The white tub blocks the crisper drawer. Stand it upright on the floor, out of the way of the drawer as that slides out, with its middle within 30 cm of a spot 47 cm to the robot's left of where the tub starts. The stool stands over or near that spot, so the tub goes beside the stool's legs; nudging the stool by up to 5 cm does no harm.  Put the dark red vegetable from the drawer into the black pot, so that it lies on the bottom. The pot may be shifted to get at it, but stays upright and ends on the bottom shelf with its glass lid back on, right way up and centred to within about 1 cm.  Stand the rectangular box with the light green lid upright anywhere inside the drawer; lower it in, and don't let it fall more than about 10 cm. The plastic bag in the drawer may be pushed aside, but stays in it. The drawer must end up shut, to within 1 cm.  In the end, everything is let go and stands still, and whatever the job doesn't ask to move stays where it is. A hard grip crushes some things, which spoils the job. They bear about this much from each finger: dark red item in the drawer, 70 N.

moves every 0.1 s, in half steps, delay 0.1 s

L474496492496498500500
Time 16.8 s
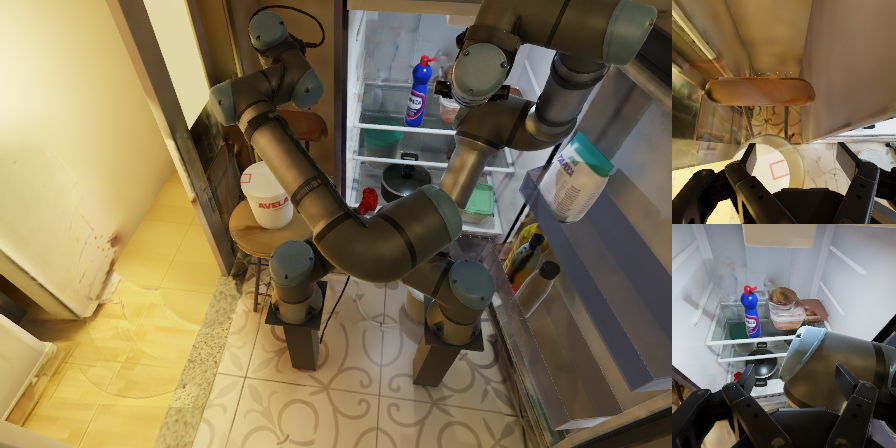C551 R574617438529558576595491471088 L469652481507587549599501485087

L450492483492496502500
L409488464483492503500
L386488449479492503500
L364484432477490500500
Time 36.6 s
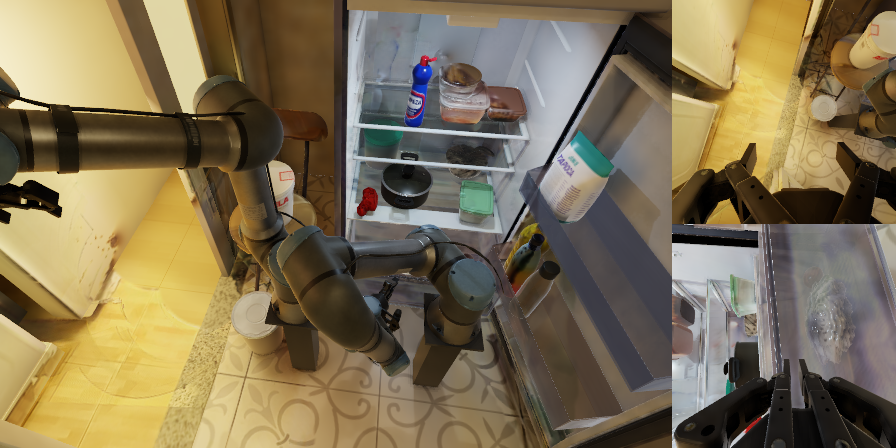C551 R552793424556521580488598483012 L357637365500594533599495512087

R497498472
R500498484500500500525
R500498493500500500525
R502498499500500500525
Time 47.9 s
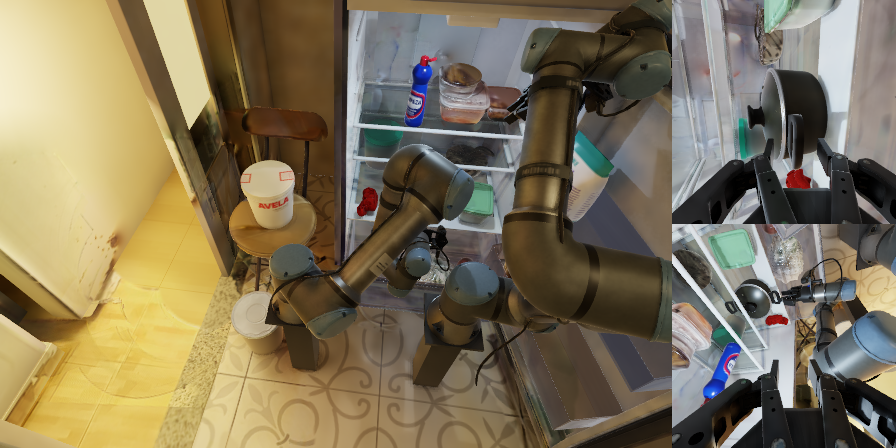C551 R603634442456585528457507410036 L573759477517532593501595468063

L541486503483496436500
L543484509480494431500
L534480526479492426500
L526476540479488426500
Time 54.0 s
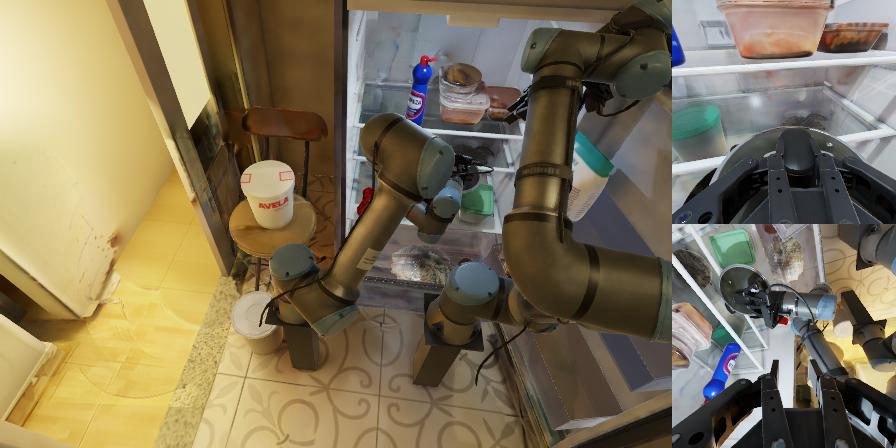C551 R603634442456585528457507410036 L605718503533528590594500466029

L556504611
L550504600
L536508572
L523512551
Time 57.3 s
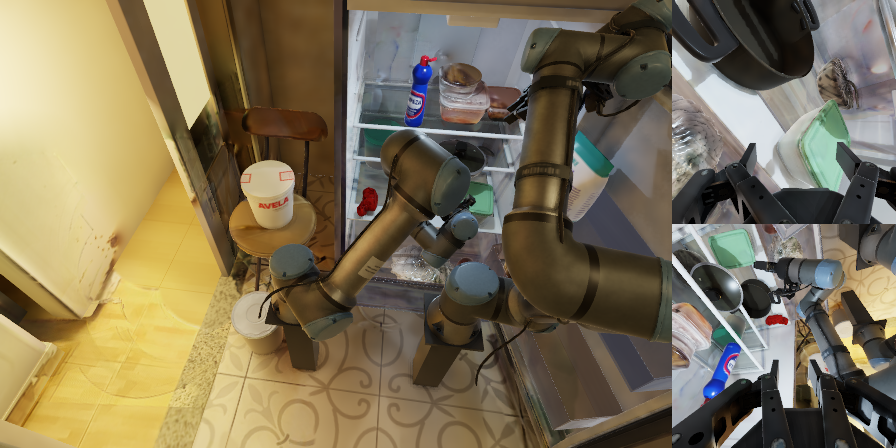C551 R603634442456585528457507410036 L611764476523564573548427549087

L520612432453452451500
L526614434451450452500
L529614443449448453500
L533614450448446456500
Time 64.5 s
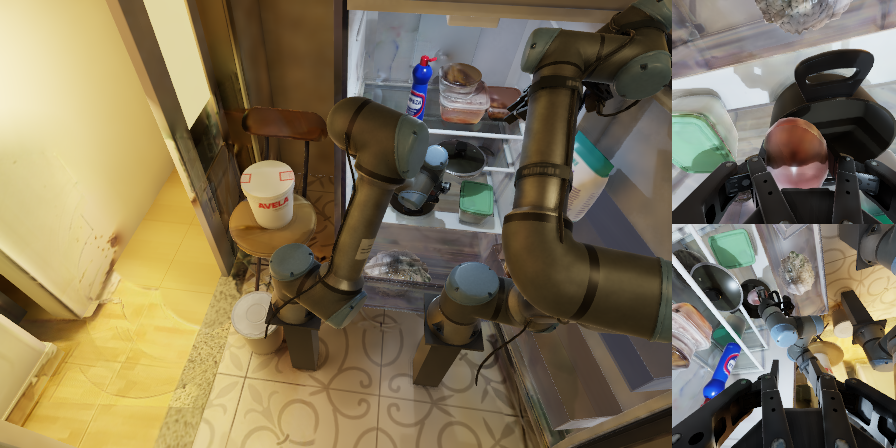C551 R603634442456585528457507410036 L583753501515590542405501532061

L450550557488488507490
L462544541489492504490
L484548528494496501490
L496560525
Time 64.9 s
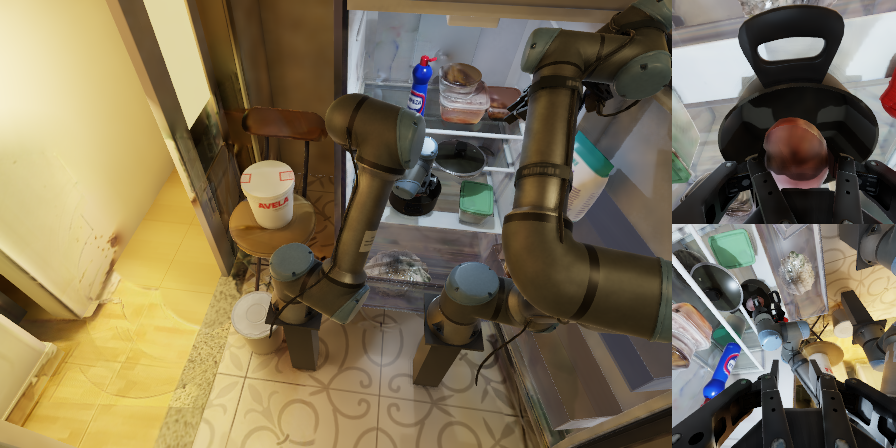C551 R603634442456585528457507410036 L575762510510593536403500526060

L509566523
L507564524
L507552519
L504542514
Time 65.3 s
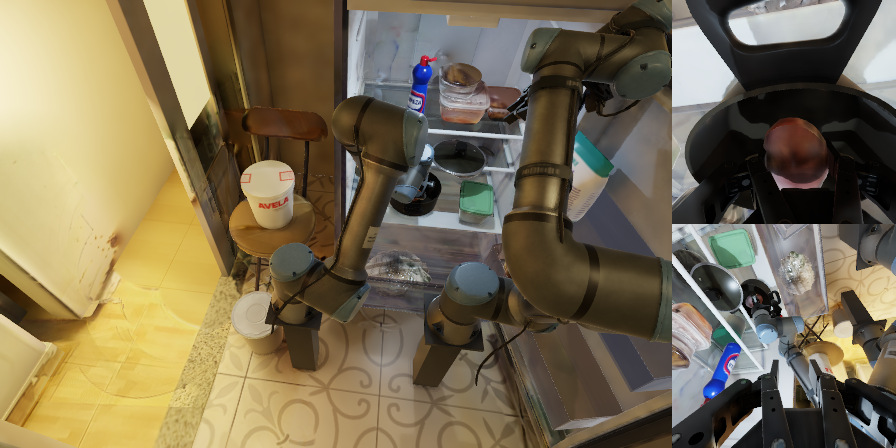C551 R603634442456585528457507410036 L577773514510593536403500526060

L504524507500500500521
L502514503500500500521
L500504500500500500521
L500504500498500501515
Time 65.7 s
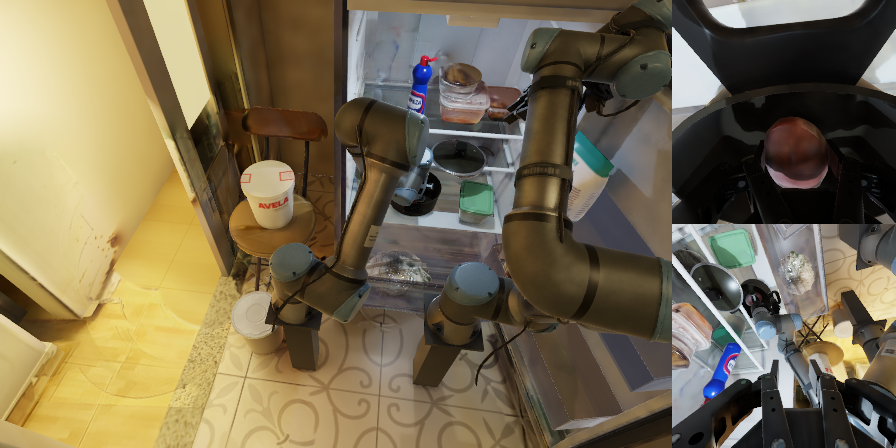C551 R603634442456585528457507410036 L577775515510593537403500526078

L499504498
hold
hold
hold
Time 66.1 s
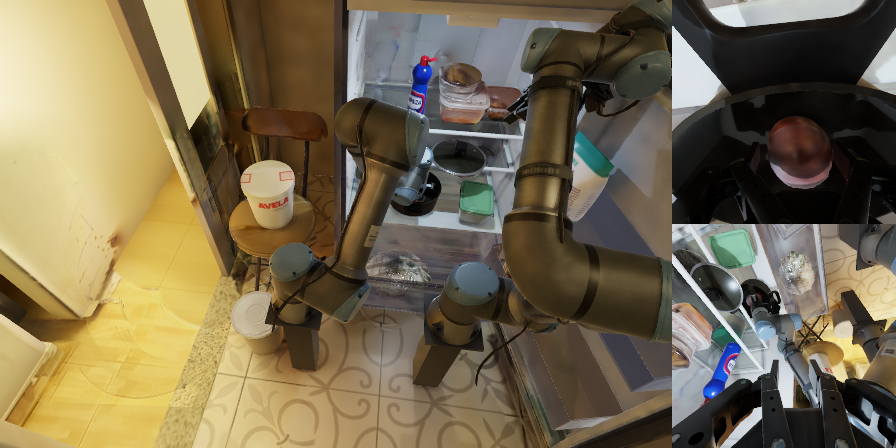C551 R603634442456585528457507410036 L577775515510593536403500526081

L498478489
L495454480
L494426474
L493420472
L497438479505508504500
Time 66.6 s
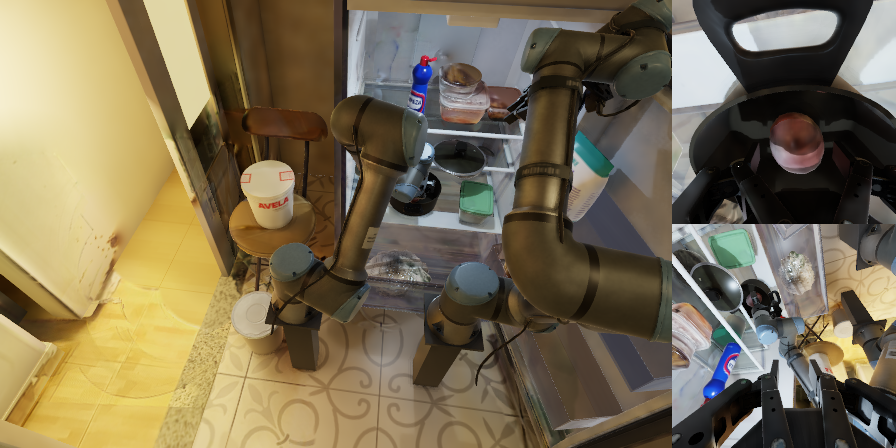C551 R603634442456585528457507410036 L576765511509593536404500526081

L500460484510516508500
L505474488518534519500
L508470486525548527500
L511466484530558535500
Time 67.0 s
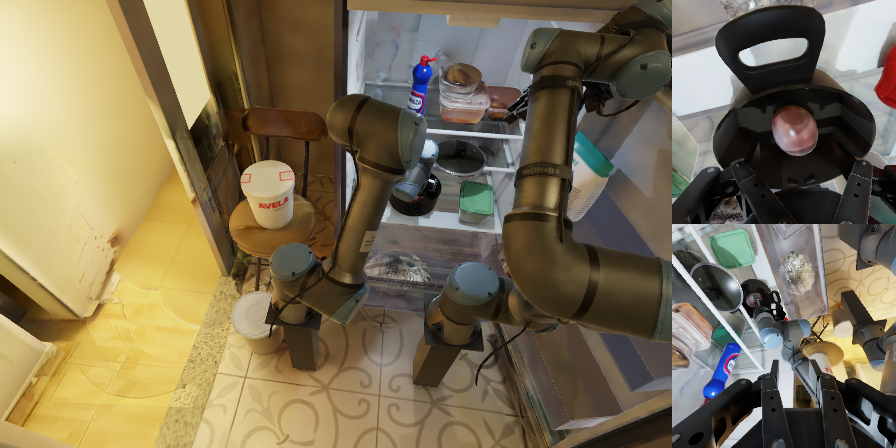C551 R603634442456585528457507410036 L576759508507590543411487543081

L512464481531562537500
L513464478532562542485
L513466476530562543485
L516466476529560545485
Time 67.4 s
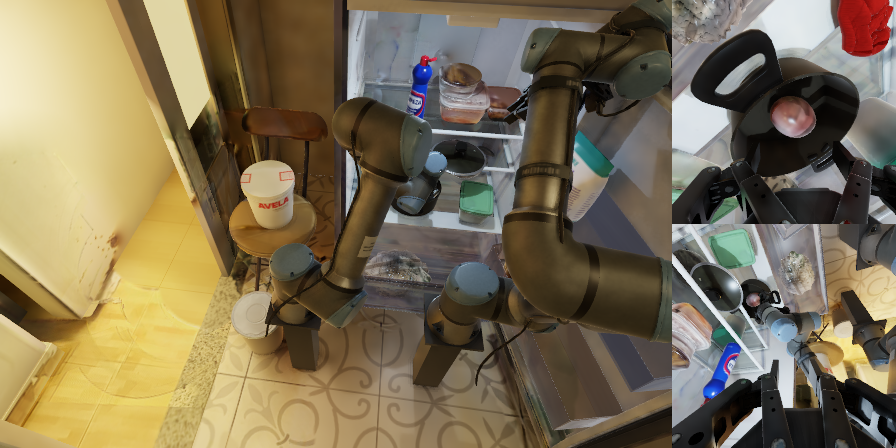C551 R603634442456585528457507410036 L578753505505581558441456567067

L514468477528560546500
L518466483529560548500
L518464487529558548500
L523460496530556550500
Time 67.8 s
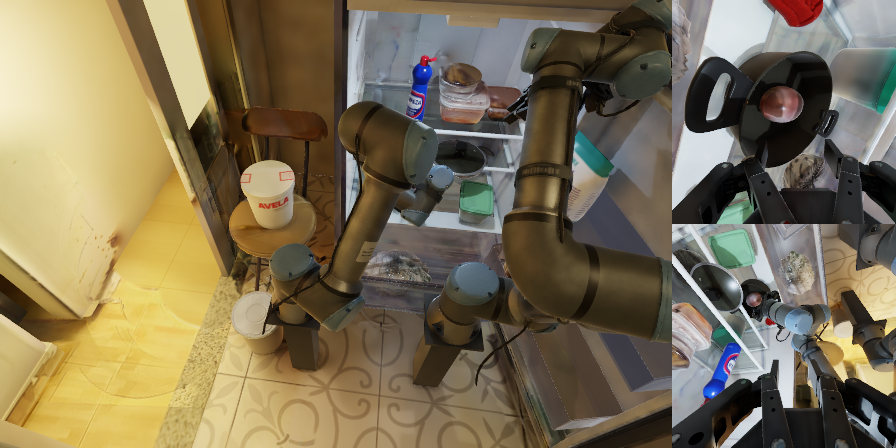C551 R603634442456585528457507410036 L581747501507571570485431571066

L524458502531554552500
L528456511530554554500
L530456515530552554500
L535456519529550557500
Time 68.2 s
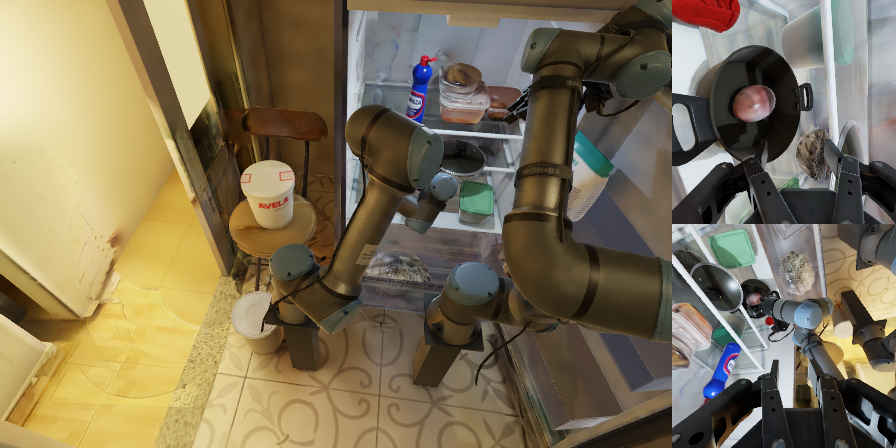C551 R603634442456585528457507410036 L586739503511560580533422554066

L536456518531548556500
L539456519532546558500
L539458519532546558500
L545460520532544558500
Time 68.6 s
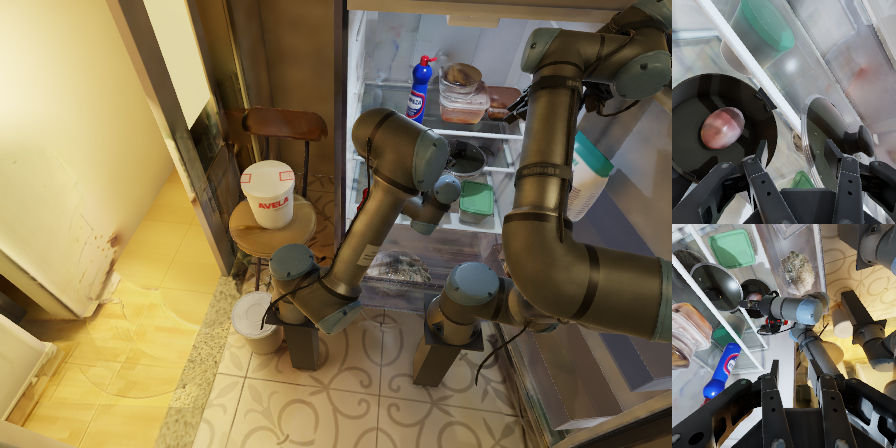C551 R603634442456585528457507410036 L593731506516547587572434523066

L546460519532544558500
L552462518533542559500
L555464518534542561500
L560468518535538558500
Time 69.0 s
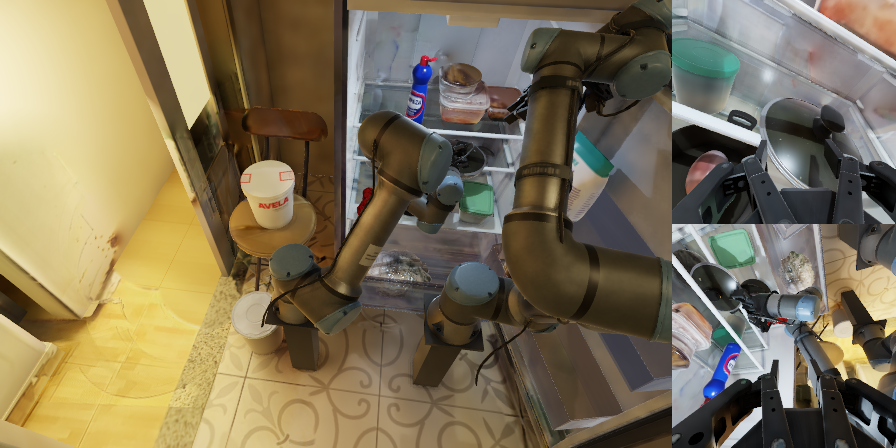C551 R603634442456585528457507410036 L601724510524537590593466489066

L559472516533536555500
L547480512527528542500
L534486510520520530500
L516492504511510514500
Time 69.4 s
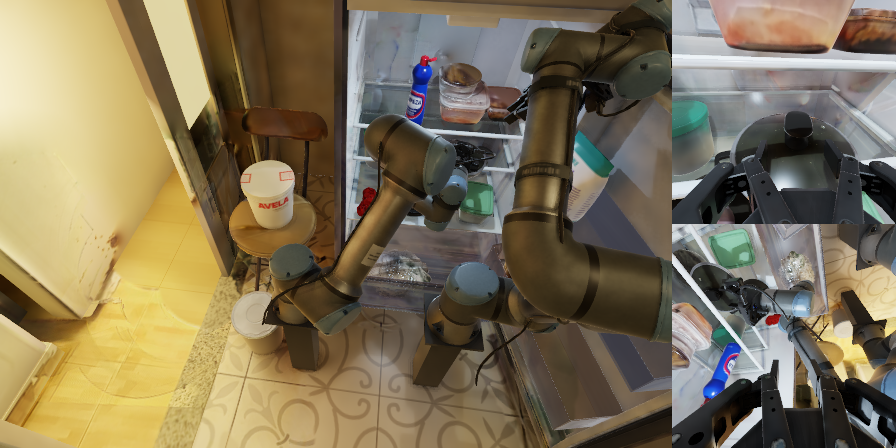C551 R603634442456585528457507410036 L610720512532528590594497467066

L507496503503504505500
hold
hold
L500496500
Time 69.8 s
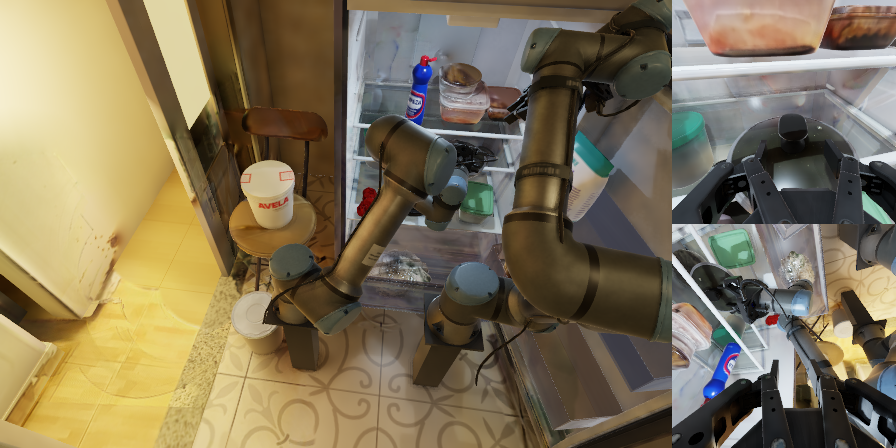C551 R603634442456585528457507410036 L611720513533528590594500465066

L500496500
hold
hold
hold
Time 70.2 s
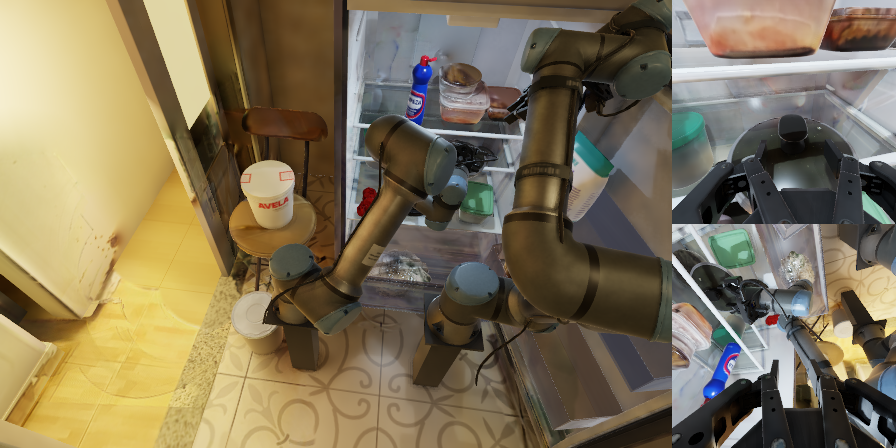C551 R603634442456585528457507410036 L611720513533528590594500465066

hold
L508504521
L514510543
L520516560
L520522560
L518518550
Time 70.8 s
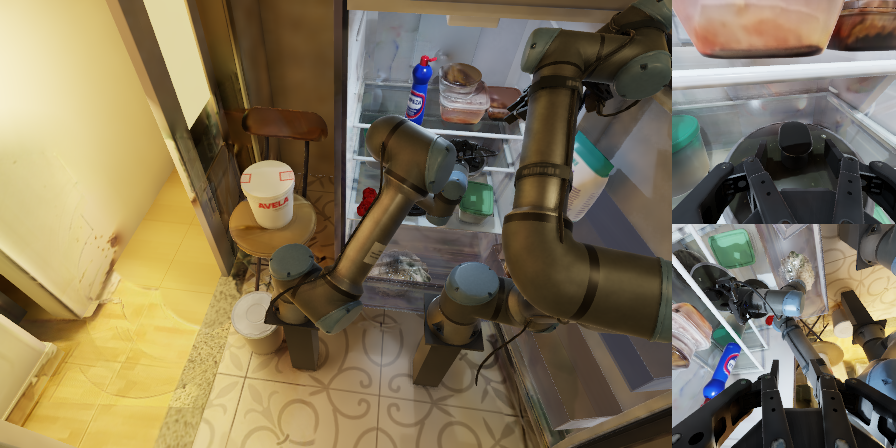C551 R603634442456585528457507410036 L614721522533528590594499465066

L514516538
L507510519501500502460
L503508510501500502460
L501506502501500502460
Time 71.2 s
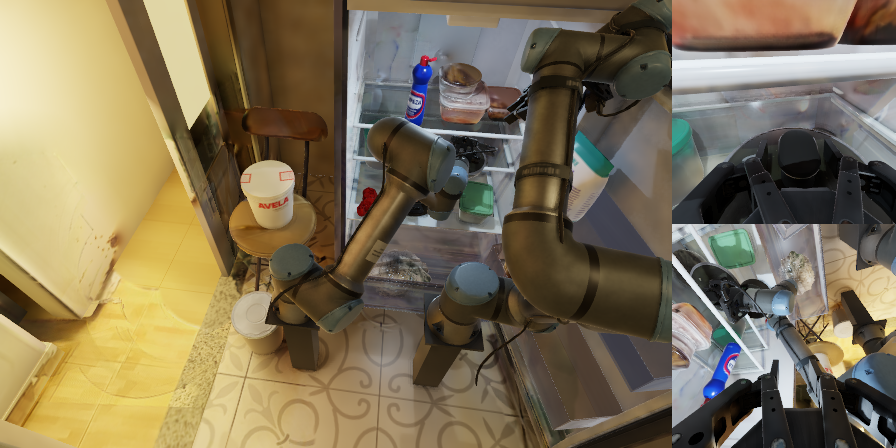C551 R603634442456585528457507410036 L615723526533527590594500465049

L501504502500500500460
L500504500498500501466
L500504500498500501471
L500504500498500501471
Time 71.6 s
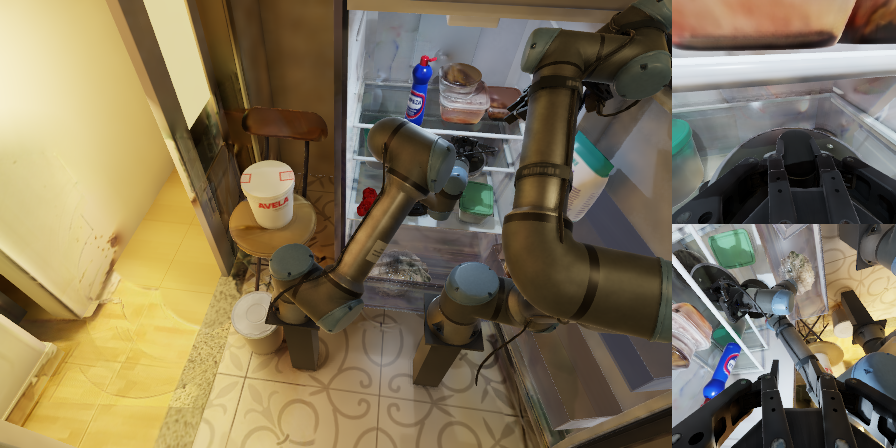C551 R603634442456585528457507410036 L616723527533528590594500466029

L500504500500500500471
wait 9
L498488489
L496472481
L484472458
L475476443
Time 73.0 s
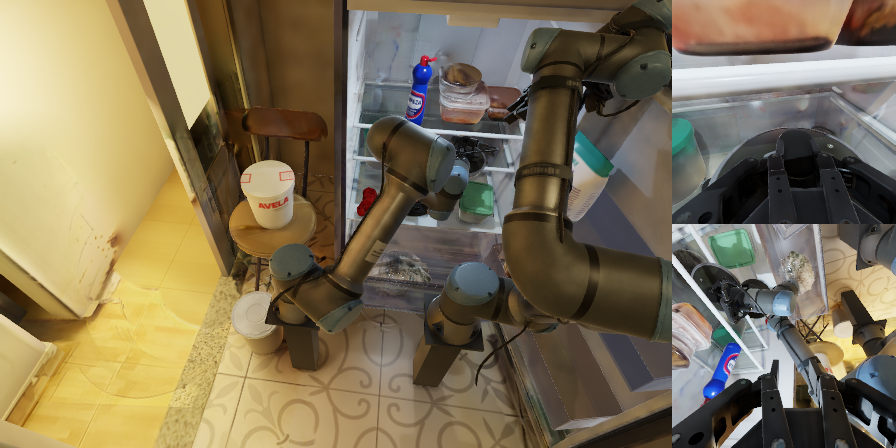C551 R603634442456585528457507410036 L614720524533528590594500465029

L459486411
L447484392
L439486378
L439486378
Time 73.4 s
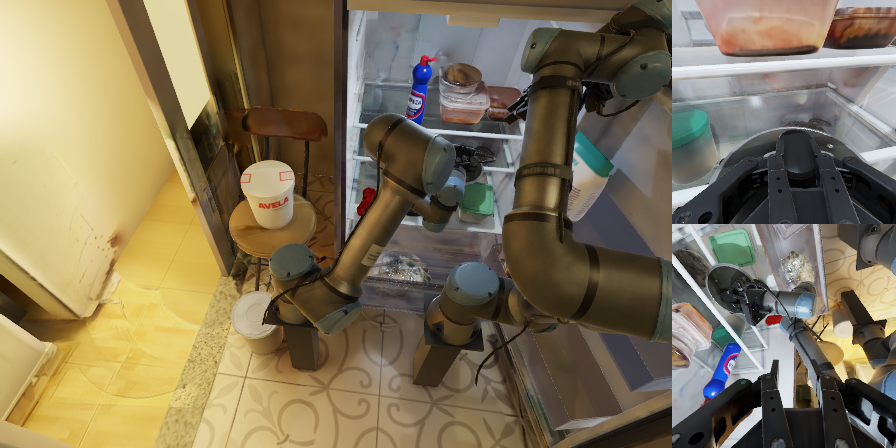C551 R603634442456585528457507410036 L605720505533529590594500465029

L439490382
L440494387
L441514412
L442530434
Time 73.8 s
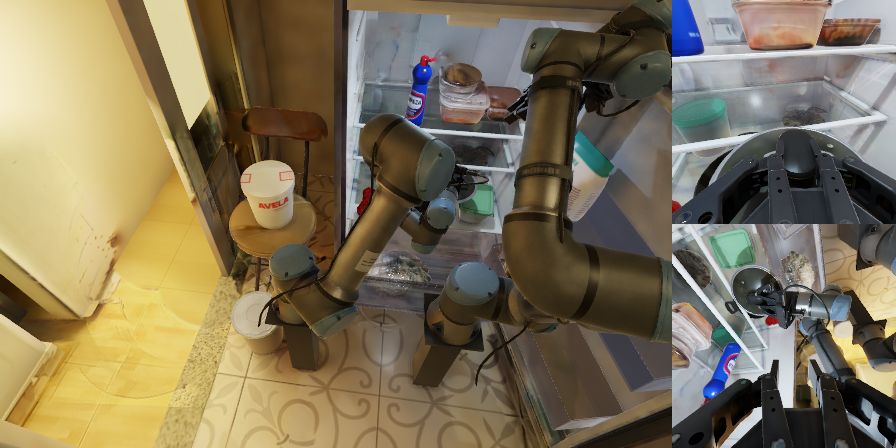C551 R603634442456585528457507410036 L594720485533528590594500465029

L437562468
L434584486
L434590514
L437580528
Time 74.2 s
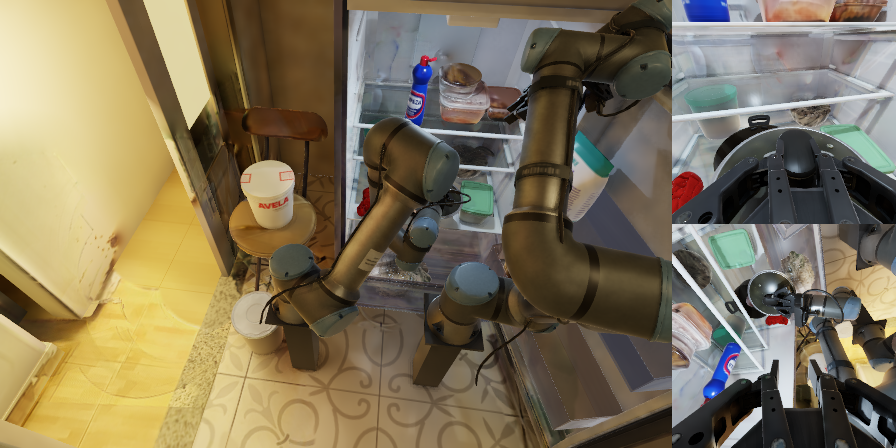C551 R603634442456585528457507410036 L583734481533528590594500465029

L443558557
L446544574
L458522574
L468516559
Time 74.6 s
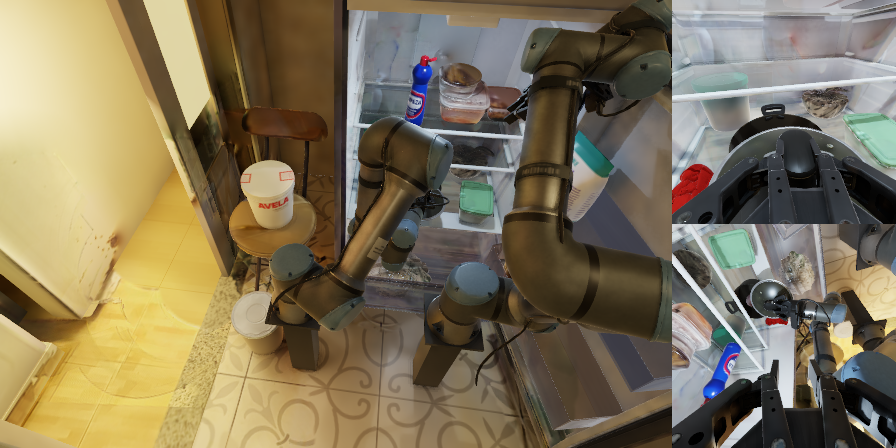C551 R603634442456585528457507410036 L572743493533528590594500466029

L484504533
L492500514
L500496500
L500496500
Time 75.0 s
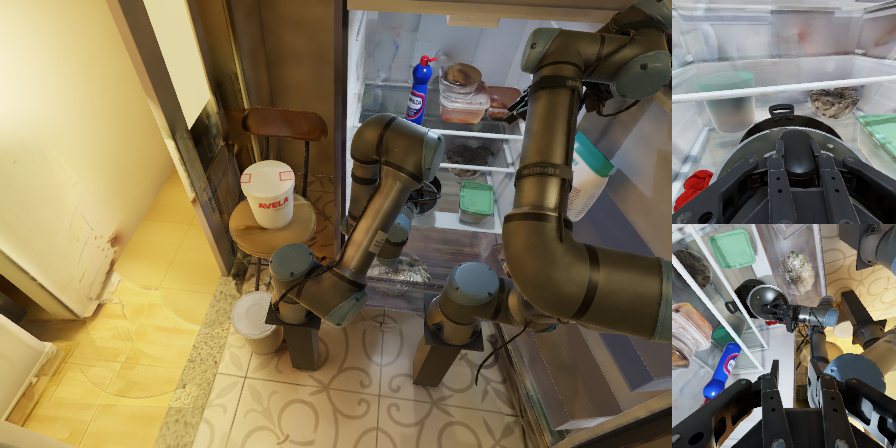C551 R603634442456585528457507410036 L570744497533528590594500466029

L500496500
L500496500
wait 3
L509502523
L517504544
L526510571
L529514580
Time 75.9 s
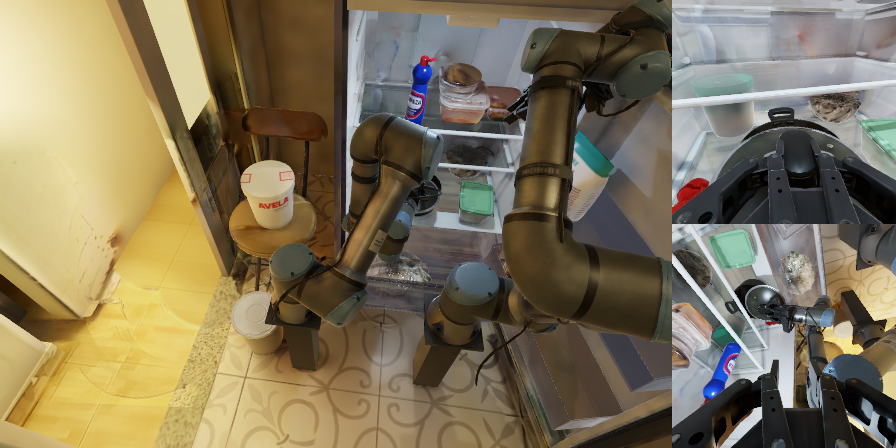C551 R603634442456585528457507410036 L573744503533527590594500465029

L528514583
L527514577
L517516553
L513518534
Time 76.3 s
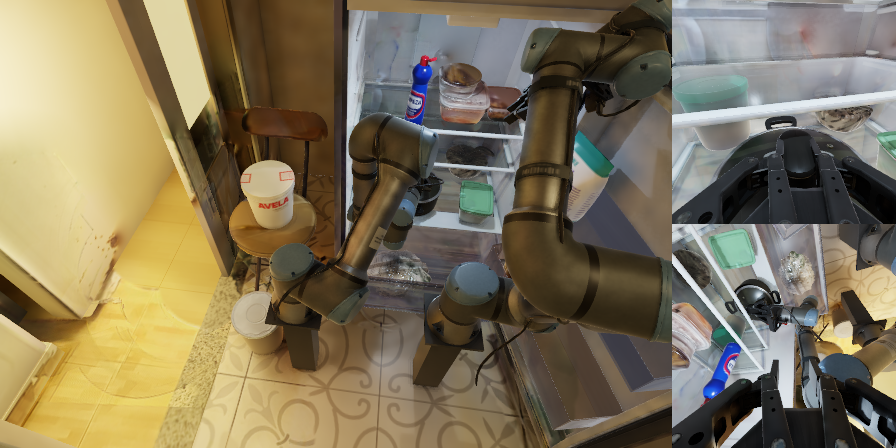C551 R603634442456585528457507410036 L578747517533527590594500466029

L506522515
L504524511
L500518504500500500537
L501508502500500500537
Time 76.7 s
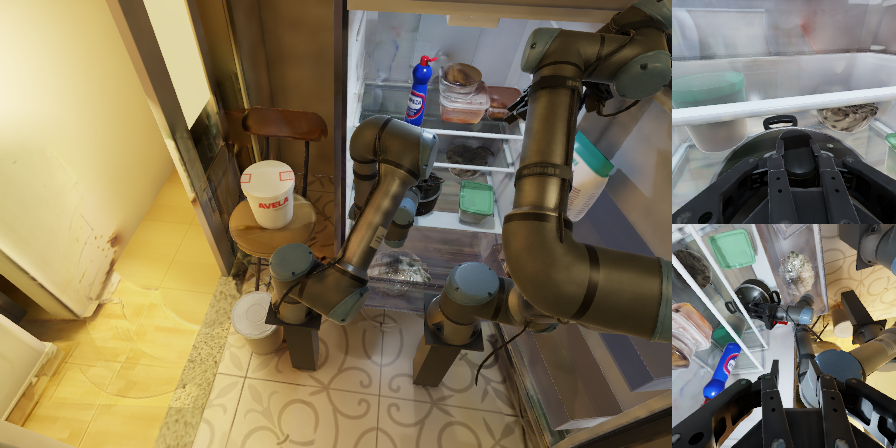C551 R603634442456585528457507410036 L579750519533528590594500466029

L500502500500500500537
L500504500498500501528
L500502500498500501516
hold
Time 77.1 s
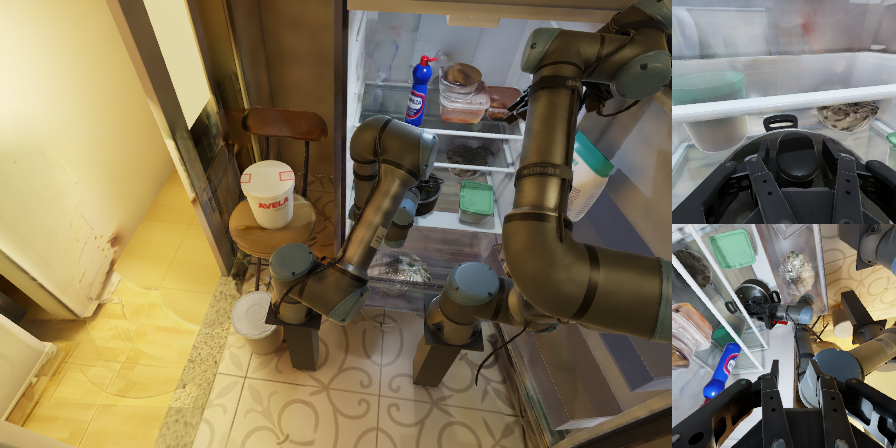C551 R603634442456585528457507410036 L579751519533528590594500466066

hold
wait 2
L490492476
L482484450
L479480438
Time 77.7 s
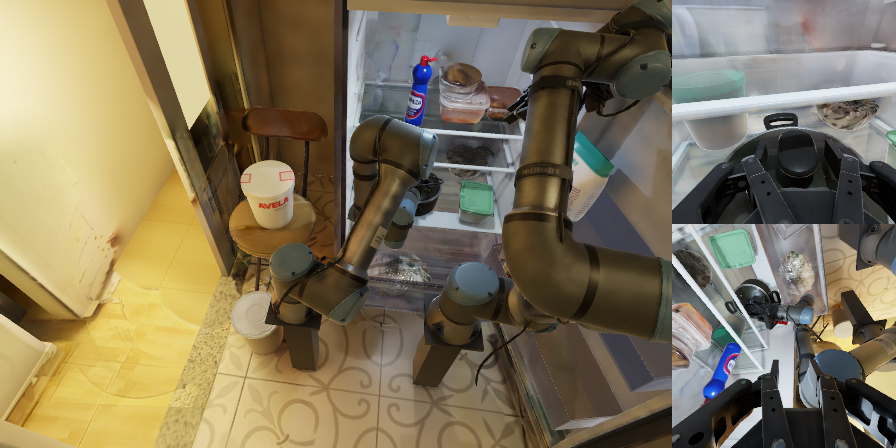C551 R603634442456585528457507410036 L577749515533528590594500465066

L483482445503500501500
L501492458508510514500
L517498466514520527500
L540504465522532545464
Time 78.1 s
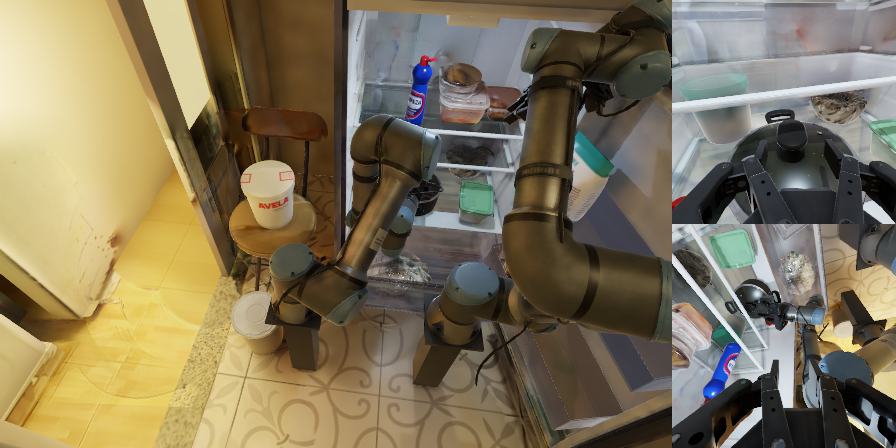C551 R603634442456585528457507410036 L577747507536527589591509461066

L549510457527538554464
L554514449531542560465
L554516449533542559481
L552516446535542558500
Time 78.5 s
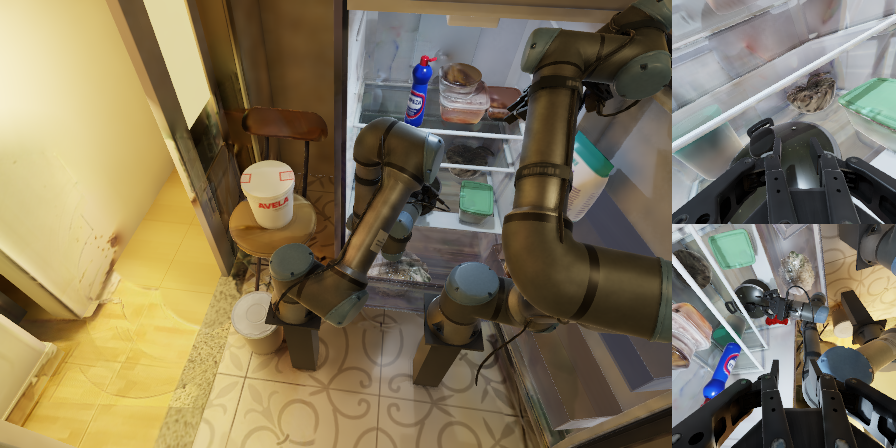C551 R603634442456585528457507410036 L586748499548526584569547445030

L552518446536544557500
L549520445538544556500
L549524445540544555500
L546526445542544554500
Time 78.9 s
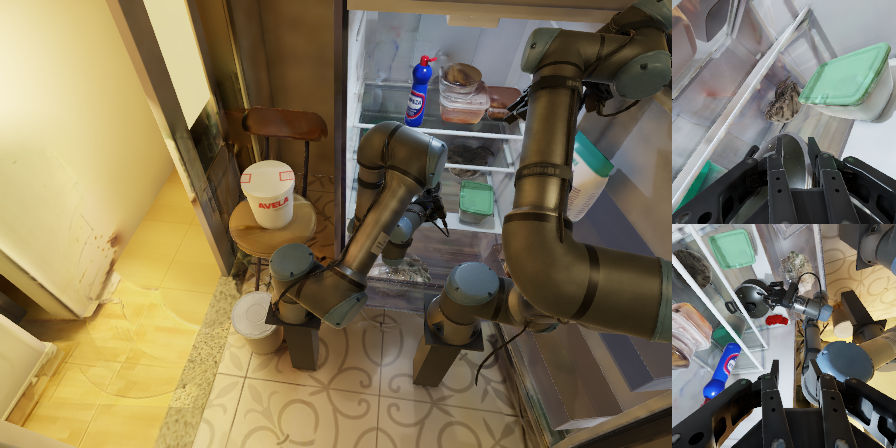C551 R603634442456585528457507410036 L595751489561526574530579447030

L545528443542544554500
L543528444542544552500
L542530445542542547500
L530526457533534536500
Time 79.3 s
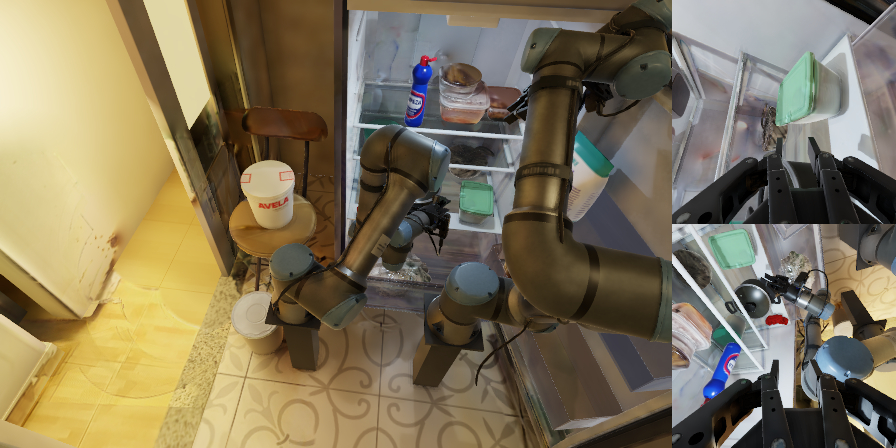C551 R603634442456585528457507410036 L603756479572529563489594469030

L523520468524524525500
L510512485510512513500
L505508492503504505500
L499504498
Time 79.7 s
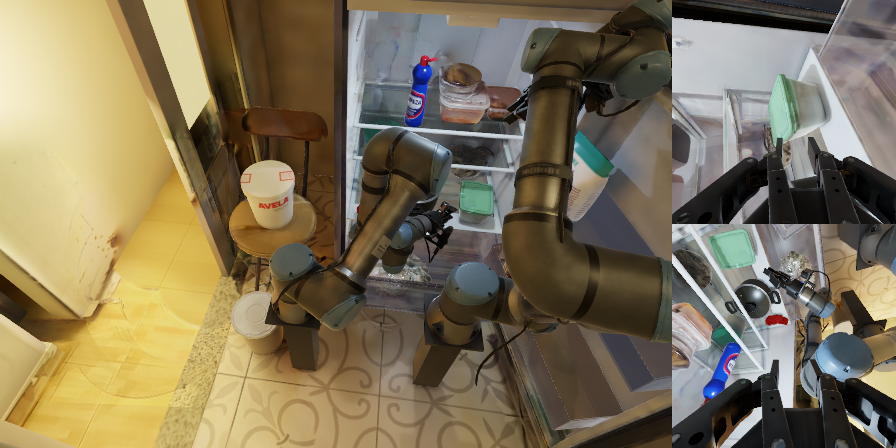C551 R603634442456585528457507410036 L606758475575531558476595481030

hold
hold
hold
L520506514
L539512526500502500500
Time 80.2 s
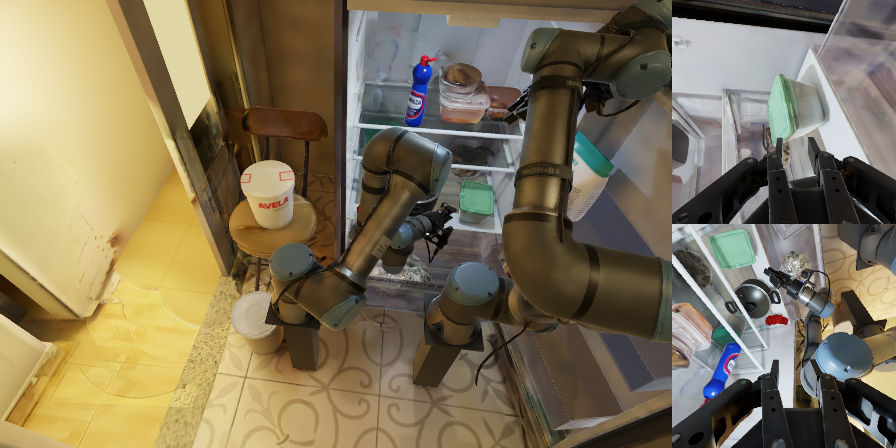C551 R603634442456585528457507410036 L606758476575531559476595480030

L556518536
L555520535
L545518529
L533516524
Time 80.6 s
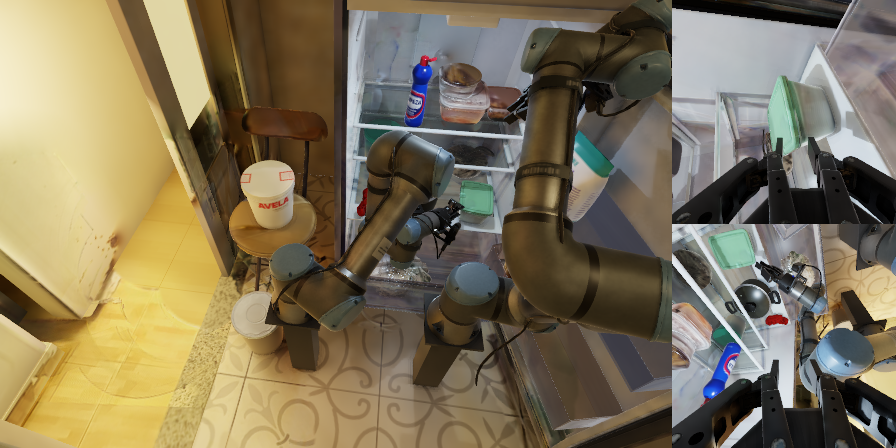C551 R603634442456585528457507410036 L616761482575531558476595481030

L517512513500502500470
L508506505500502500470
L502504499501502502471
L501502502501500502486
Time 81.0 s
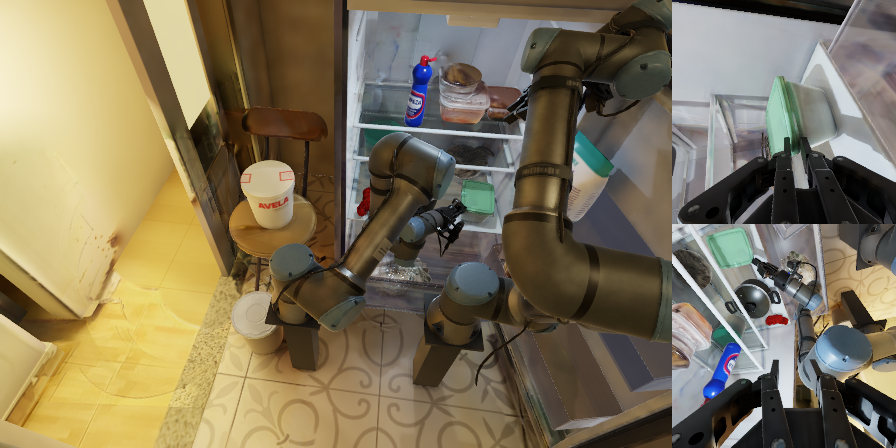C551 R603634442456585528457507410036 L618762484576531557476595481006

L501502502500500500494
L500502500498500501494
L500502500498500501494
hold
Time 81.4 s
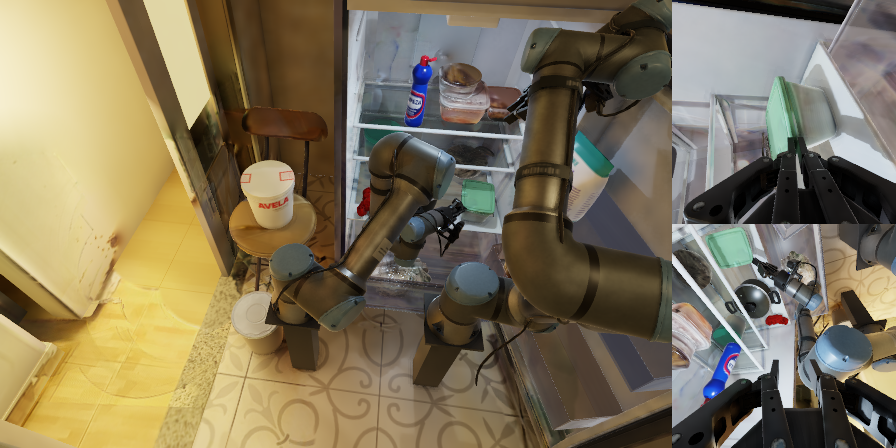C551 R603634442456585528457507410036 L619762484576531557475595481006

hold
hold
L496482498
L492462495
L491440493
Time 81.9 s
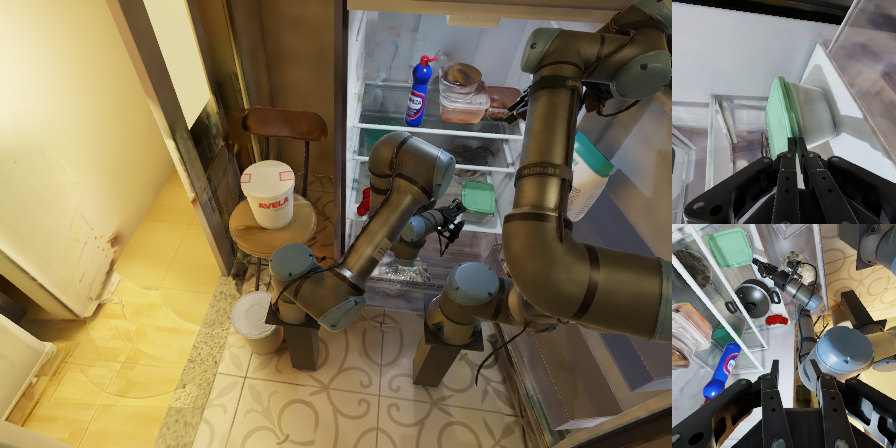C551 R603634442456585528457507410036 L618760483576532557475595480006

L491432493
L491432493
L490436494
L490454487501500497495
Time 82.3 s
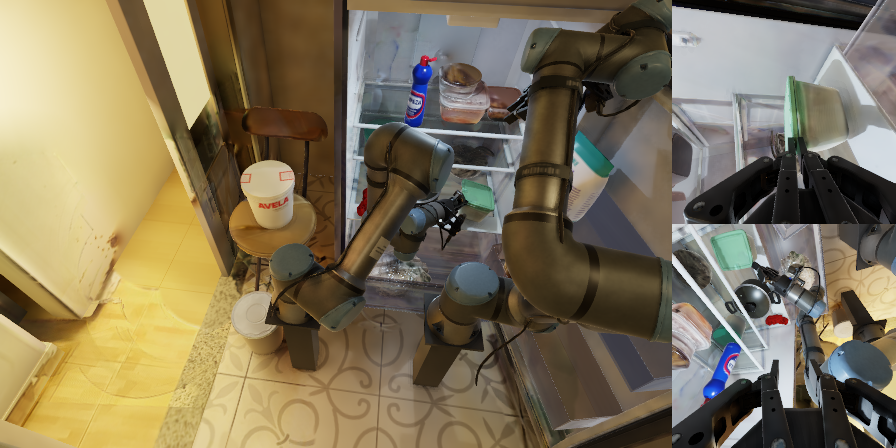C551 R603634442456585528457507410036 L616749482576532557475595480005

L492466479500498496495
L487474454496498493495
L481470437494498490495
L467474410488498488495
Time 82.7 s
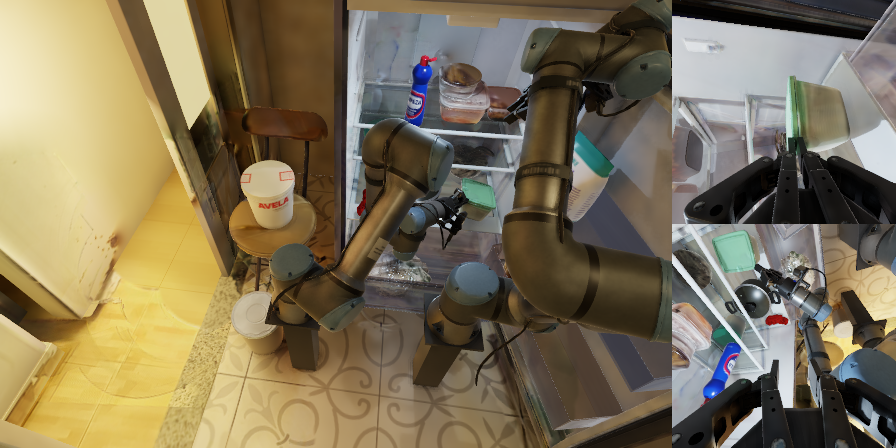C551 R603634442456585528457507410036 L614743475576531557478595478005

L462478397484496489495
L457490396482496492495
L460498405481496495495
L458520418480496502495
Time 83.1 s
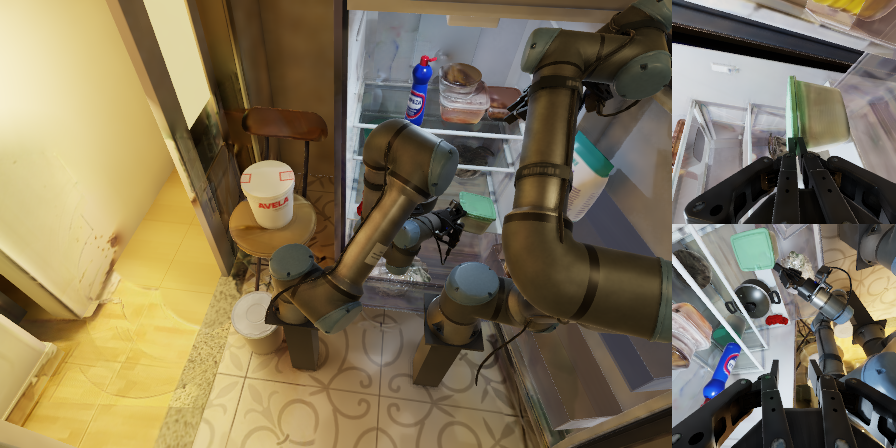C551 R603634442456585528457507410036 L606742457576534555483593467005

L459534424478496506495
L462556432477496512495
L468568435475496513495
L482574455479496515495
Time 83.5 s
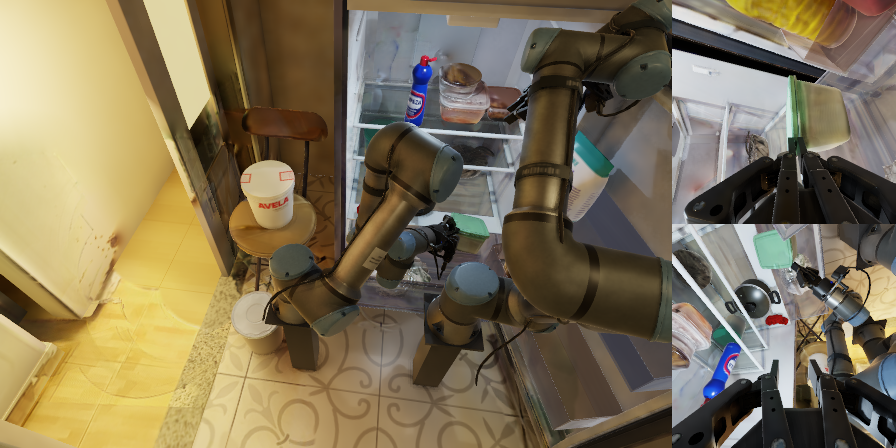C551 R603634442456585528457507410036 L599751443572546551479586453005

L491572473482496513495
L505570504489494513495
L511570522494494513495
L527576549499492514495
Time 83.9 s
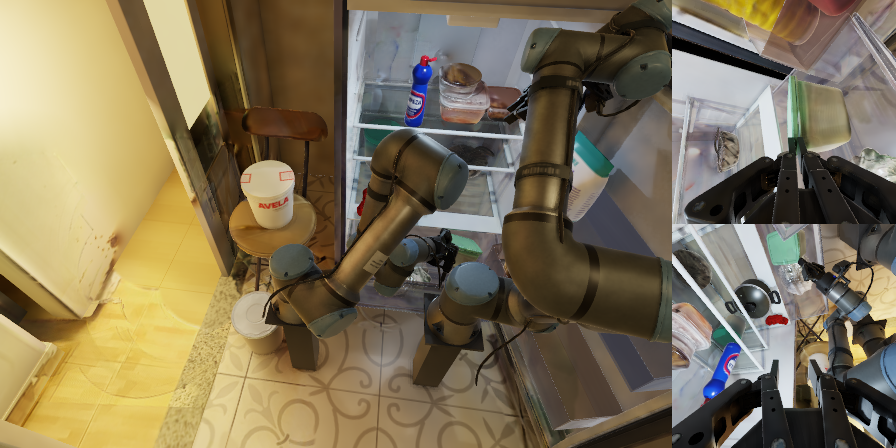C551 R603634442456585528457507410036 L599764442566557549473579445005

L535580563502492515495
L549582575506490518495
L554580575507492516495
L554570563509492515495
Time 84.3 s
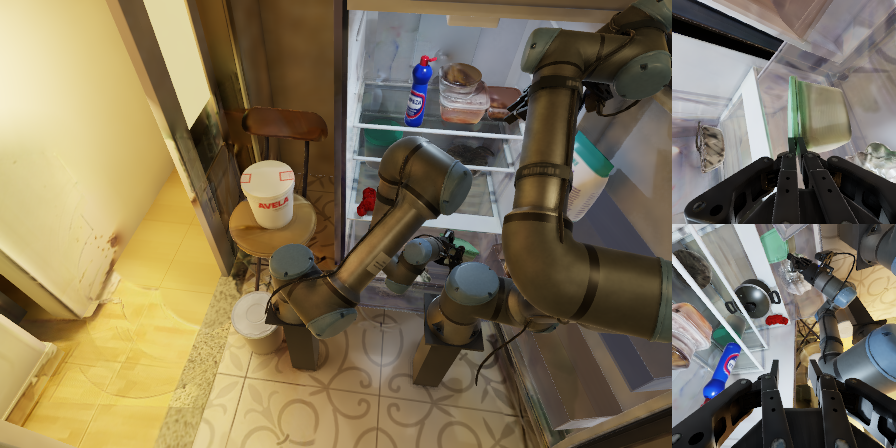C551 R603634442456585528457507410036 L607779454557562554468577445005

L546562554510492513495
L536542537508494509495
L526532529504496507495
L513514513
